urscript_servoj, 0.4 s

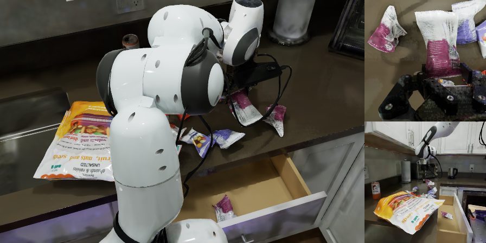R joints 5 23 -34 -110 18 128 -53, 554 -270 109, 0 1 -100, -28 96 1, 66. Camera -316 -5 1047, 64 -7 -76, -12 -99 0
servoj([0.0879, 0.4064, -0.5858, -1.9275, 0.3074, 2.2404, -0.9319])
rq_move(66)

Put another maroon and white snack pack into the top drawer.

servoj([0.0854, 0.4182, -0.5885, -1.9097, 0.3100, 2.2320, -0.9341])
rq_move(182)
